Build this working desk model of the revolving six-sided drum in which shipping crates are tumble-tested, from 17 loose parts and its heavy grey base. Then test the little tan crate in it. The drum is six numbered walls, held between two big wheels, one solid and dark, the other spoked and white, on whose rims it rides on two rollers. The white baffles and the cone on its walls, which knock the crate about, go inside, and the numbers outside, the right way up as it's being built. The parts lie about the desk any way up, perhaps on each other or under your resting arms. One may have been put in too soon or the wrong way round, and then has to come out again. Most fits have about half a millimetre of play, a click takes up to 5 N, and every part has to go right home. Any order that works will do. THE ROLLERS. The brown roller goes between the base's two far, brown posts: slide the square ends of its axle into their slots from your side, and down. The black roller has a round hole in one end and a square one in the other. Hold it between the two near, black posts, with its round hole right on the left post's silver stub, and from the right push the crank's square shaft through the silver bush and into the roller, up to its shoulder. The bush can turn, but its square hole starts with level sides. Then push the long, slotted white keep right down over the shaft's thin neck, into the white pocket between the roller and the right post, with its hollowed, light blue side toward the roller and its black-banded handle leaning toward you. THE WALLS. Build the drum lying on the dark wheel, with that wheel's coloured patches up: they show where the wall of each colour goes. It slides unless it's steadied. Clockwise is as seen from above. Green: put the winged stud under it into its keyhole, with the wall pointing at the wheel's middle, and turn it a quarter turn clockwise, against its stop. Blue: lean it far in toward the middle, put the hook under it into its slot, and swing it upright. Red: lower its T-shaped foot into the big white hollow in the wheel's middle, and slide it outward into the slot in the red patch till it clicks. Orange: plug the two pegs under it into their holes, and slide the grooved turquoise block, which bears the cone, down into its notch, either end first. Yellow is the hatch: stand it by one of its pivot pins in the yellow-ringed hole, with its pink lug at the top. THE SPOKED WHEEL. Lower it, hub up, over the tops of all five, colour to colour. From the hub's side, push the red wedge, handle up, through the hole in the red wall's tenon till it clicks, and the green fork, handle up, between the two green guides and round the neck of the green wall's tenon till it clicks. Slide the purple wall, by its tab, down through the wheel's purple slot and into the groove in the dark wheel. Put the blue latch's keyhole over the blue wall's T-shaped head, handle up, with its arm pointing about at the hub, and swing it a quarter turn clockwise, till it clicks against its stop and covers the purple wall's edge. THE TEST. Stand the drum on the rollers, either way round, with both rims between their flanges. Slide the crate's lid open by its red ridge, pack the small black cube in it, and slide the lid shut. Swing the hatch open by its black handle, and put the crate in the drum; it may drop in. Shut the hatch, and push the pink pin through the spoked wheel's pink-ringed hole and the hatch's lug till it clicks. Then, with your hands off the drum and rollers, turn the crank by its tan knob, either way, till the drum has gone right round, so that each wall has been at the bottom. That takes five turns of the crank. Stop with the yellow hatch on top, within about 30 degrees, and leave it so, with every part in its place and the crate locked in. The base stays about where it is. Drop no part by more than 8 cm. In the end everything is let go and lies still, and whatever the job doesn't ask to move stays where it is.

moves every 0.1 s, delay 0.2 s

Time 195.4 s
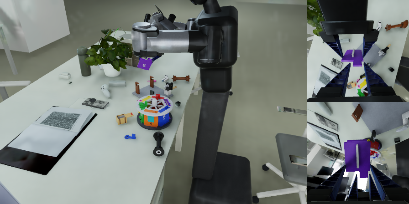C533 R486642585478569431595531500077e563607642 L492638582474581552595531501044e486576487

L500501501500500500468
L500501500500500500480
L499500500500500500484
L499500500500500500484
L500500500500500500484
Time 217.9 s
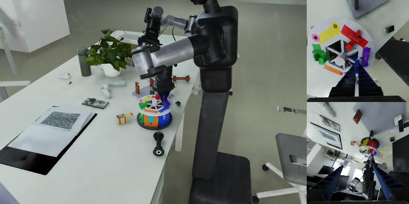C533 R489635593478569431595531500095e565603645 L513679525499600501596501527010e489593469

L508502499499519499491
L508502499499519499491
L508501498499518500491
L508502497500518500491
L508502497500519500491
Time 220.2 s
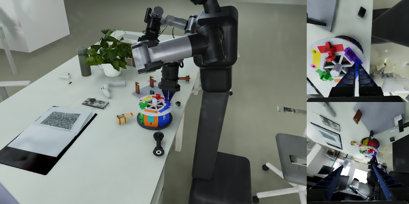C533 R489635593478569431595531500095e565603645 L519679525500600502594501465012e488591474

hold
hold
hold
hold
L499491500
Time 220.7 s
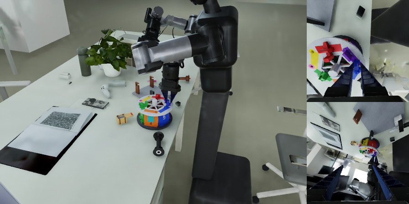C533 R489635593478569431595531500095e565603645 L520680525500600501594500465023e488590473

L499481500
L488475502501499500518
L476474503501498500518
L460487504500495500511
L450501505500494501500
L461508502500494501500
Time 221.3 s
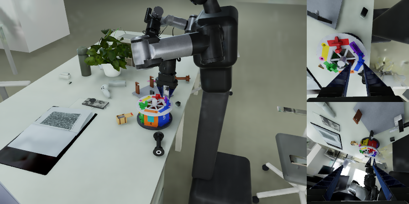C533 R489635593478569431595531500095e565603645 L511670525501600500594499467041e487584470

L479508501500496500500
L493505501
L498502500
hold
hold
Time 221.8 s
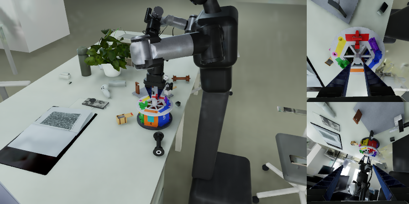C533 R489635593478569431595531500095e565603645 L500673525500600500596500473041e488583468

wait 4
L501507500
L501513500
L501514499
L500510500
L500508500
L499508500
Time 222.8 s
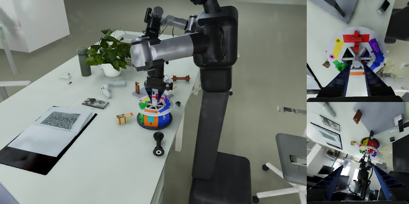C533 R489635593478569431595531500095e565603645 L500678525500600500596500473041e488585468

L500508500
L500507500
L500507500
L499504500500500500471
L500502500500500500471
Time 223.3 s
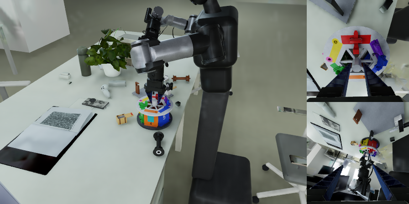C533 R489635593478569431595531500095e565603645 L500681525500600500596500473041e488587469

L500500500500500500483
L500500500500500500485
L500500500500500500485
L500500500500500500485
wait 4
L501497500500498500490
L501495500500497500490
L503495500500486500490
